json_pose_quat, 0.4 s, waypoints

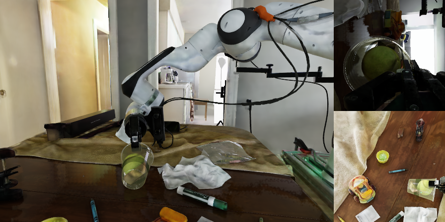R 584 45 92, -30 94 -16, 2 17 98, 7. Camera 404 543 283, 17 -97 -17, -98 -18 0
{"arm": {"position": [0.584, 0.045, 0.092], "rotation": [0.126, 0.090, -0.755, -0.637], "gripper": 0.007}}

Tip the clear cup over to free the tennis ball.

{"arm": {"position": [0.589, 0.046, 0.094], "rotation": [0.131, 0.082, -0.751, -0.642], "gripper": 0.005}}
